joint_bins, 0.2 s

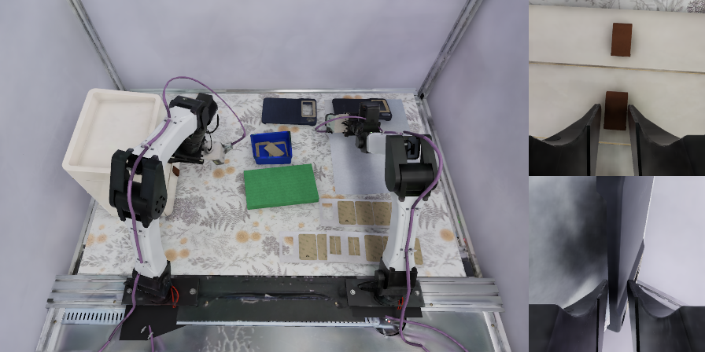R joints 2 129 78 17 1 -90, 594 -325 42, 84 1 -54, 54 1 84, 21. L joints -16 112 95 -75 -20 73, 366 298 130, 8 37 -93, -100 0 -8, 26. Camera -182 7 951, 51 2 -86, 1 -100 -1

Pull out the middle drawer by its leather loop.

128 128 127 130 128 128 75 125 129 132 125 130 124 0
